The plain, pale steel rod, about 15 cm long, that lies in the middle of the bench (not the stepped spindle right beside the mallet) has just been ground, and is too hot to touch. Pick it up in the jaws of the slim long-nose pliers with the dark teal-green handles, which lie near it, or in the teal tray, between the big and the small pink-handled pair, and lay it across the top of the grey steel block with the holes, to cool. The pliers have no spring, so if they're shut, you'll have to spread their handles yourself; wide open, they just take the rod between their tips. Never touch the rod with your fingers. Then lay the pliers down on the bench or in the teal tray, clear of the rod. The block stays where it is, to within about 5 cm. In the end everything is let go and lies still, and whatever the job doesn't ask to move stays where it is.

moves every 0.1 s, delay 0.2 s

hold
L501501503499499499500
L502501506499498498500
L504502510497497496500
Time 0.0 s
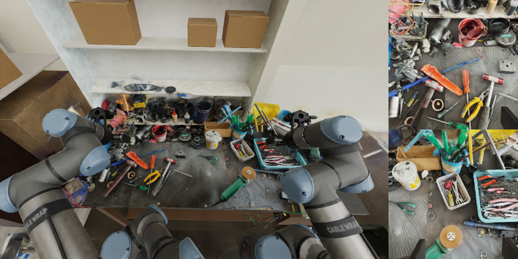C548 R596639358501587550600500498088 L416643361504588547600497499087

L505503515496495495500
L507504519495493494500
L510506524494492492500
L513508529493490492500
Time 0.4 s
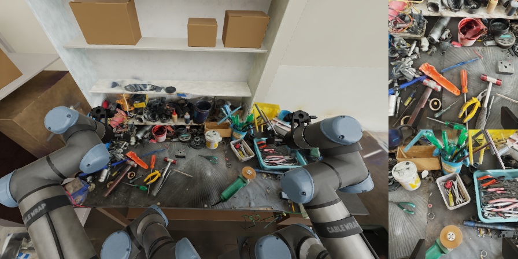C548 R596639358501587550600500498088 L417644363505589546600494501087

L516511534492489491500
L520514539491487491500
L525517543489486491500
L530520547488485491500
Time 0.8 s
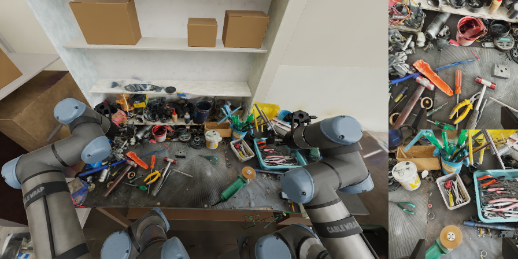C548 R596639358501587550600500498088 L420646370508591541599487510087

L537524550488484491500
L543529553487483492500
L551533554487482493500
L558538555487481495500
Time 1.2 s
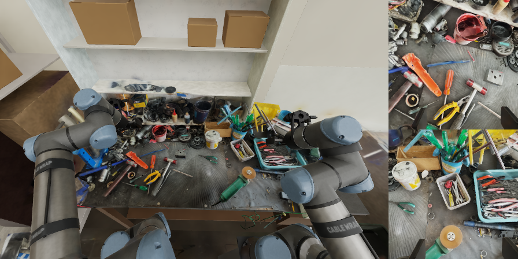C548 R596639358501587550600500498088 L426651380510594533595481523087

L566543555487480496500
L574547554487480498500
L581552552487479499500
L588556548488479500500
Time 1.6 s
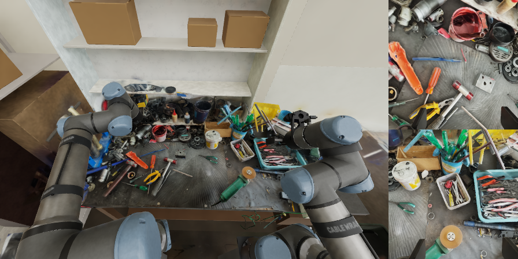C548 R596639358501587550600500498088 L439659394511596524589480540087

L595560543489479501500
L600564537490479503500
L605567531491479504500
L608569524492480505500
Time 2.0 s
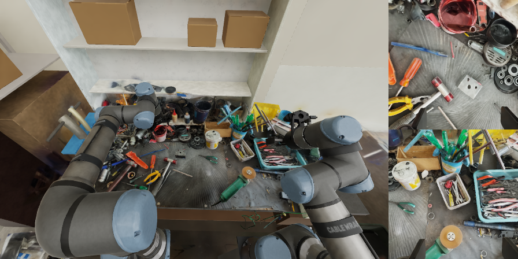C548 R596639358501587550600500498088 L460672405508598515581485557087

L583554516494485504500
L584555510496485505500
L585557505497485505500
L591562500497484506500
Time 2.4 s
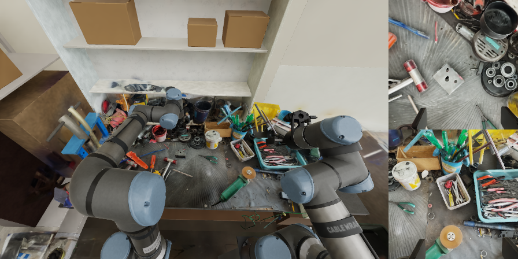C548 R596639358501587550600500498088 L484688412502600509571492570087

L596566495498484506500
L596567489499484507500
L593566485500485506500
L587563481501486506500
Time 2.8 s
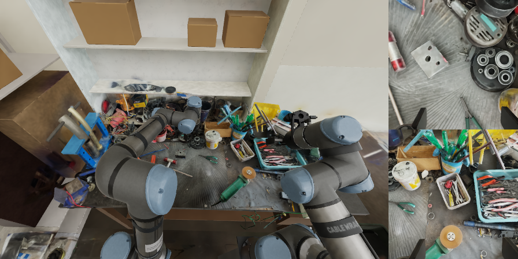C548 R596639358501587550600500498088 L505702412497600507561497579087

L580559479501487506500
L571554478501489505500
L562548478502490505500
L551540480502492504500
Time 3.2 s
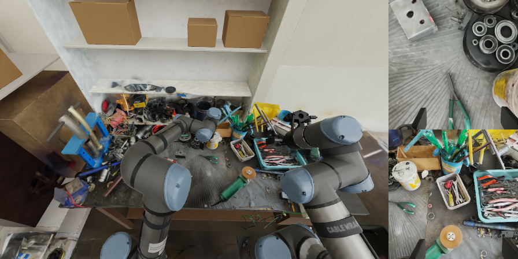C548 R596639358501587550600500498088 L528718408490599506551500586087

L540532483502494503500
L529523488501496502500
L518515492
L511509496
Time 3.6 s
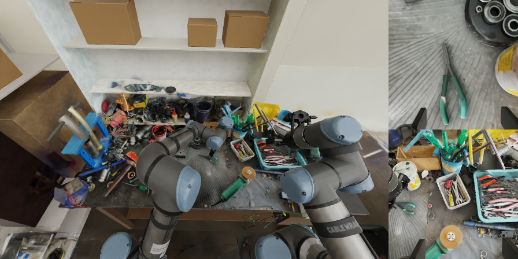C548 R596639358501587550600500498088 L540728403487599507545500589087

L506505498
L503503499
L502502500
hold
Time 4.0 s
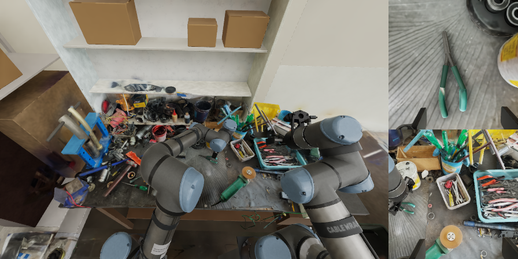C548 R596639358501587550600500498088 L542729402486599507544500590087

hold
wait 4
L500506500500500500460
L501511501500500500460
L501511501500500500460
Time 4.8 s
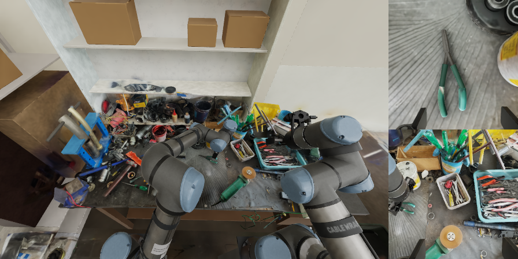C548 R596639358501587550600500498088 L542730402486599507544500590087

L501514500
L500515500500500500460
L500515500500500500460
L500516500500500500475
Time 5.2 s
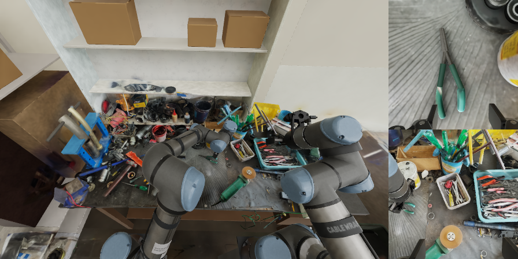C548 R596639358501587550600500498088 L543733402486599507544500590049

L500515500500500500477
L500515500500500500481
L500513499500500500492
L500512499
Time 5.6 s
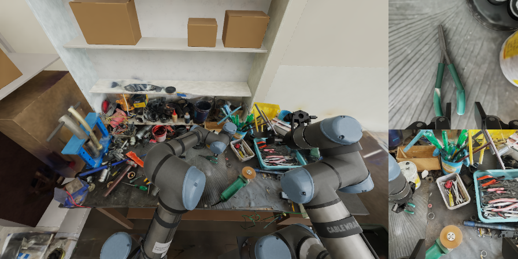C548 R596639358501587550600500498088 L543736403486599507544500590028

L500511499
L499510499
L499510499
L499509499
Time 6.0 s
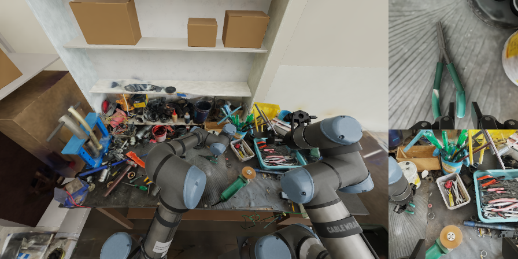C548 R596639358501587550600500498088 L543738403486599507544499590024

L499508499
L499507499
L499506499
L499506499
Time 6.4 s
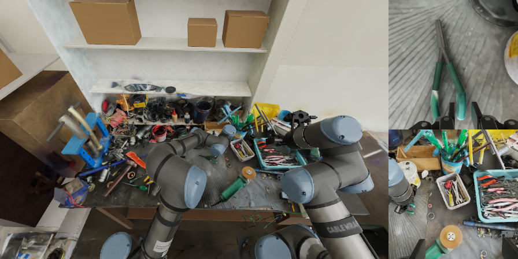C548 R596639358501587550600500498088 L543740403486599507544499590024

L499506499
L499506499
L499506499
L499505499
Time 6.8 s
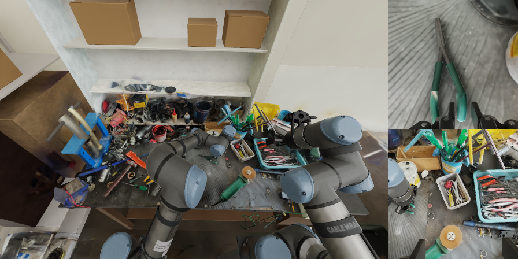C548 R596639358501587550600500498088 L543742403486599507544499590024

L499505499
L499505499
L499505499
L499505499
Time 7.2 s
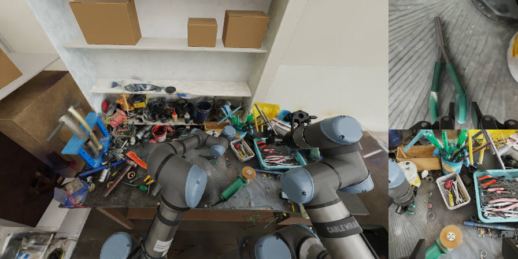C548 R596639358501587550600500498088 L543743403486599507544499590024

L499505499
L499505499
L499504499
L499503499
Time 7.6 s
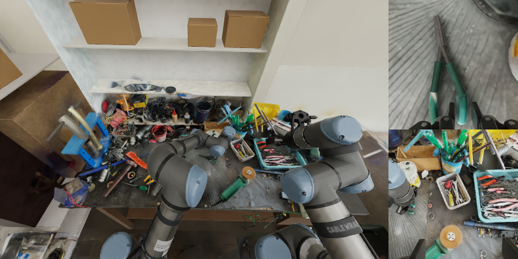C548 R596639358501587550600500498088 L543744403486599507544499590024

L499502499
L499502499
hold
hold
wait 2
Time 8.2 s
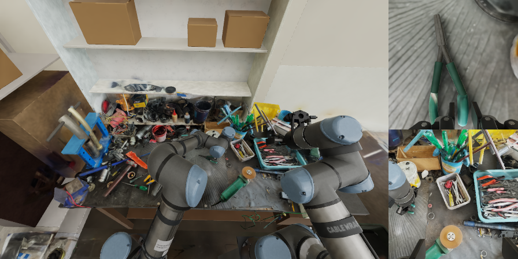C548 R596639358501587550600500498088 L543744402486599507544500590024

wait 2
L500499500500500500476
L500499500500500500476
L500499500500500500476
hold
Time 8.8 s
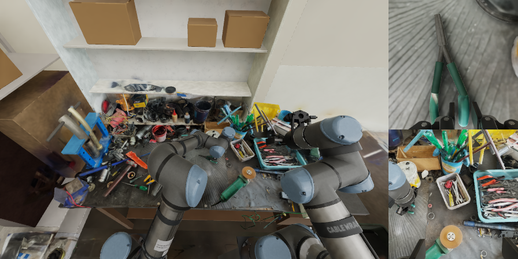C548 R596639358501587550600500498088 L543745402486599507544500590024

L500499500500500500485
L500499500500500500486
L500499500500500500486
L500499500500500500486
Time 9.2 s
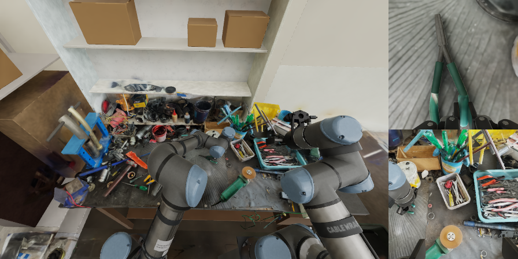C548 R596639358501587550600500498088 L543745402486599507544500590014

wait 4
L501494501
L501488501
L501482501
L500478501
L499477500
L498476499
L498481499
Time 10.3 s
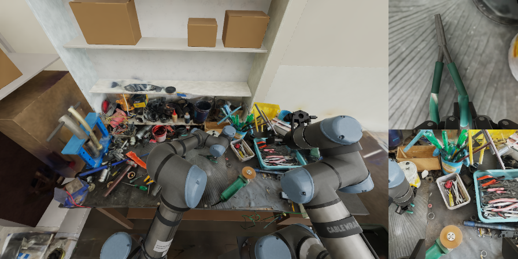C548 R596639358501587550600500498088 L543741402486599507544500590014

L499487499
L500492500
L500496500
L501498501
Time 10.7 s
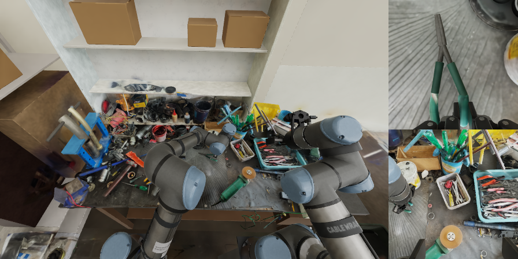C548 R596639358501587550600500498088 L542737402486599507544500590014

L501499501
hold
hold
hold
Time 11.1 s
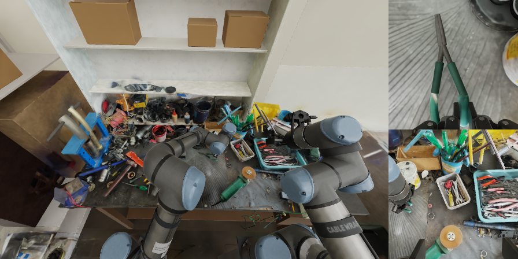C548 R596639358501587550600500498088 L542736402486599507544500590014

hold
L500502499
L495500498498501499490
L482496492494501496490
L463489484489501491490
L444479472484502484490
L430470459480502477490
L423462446479502469490
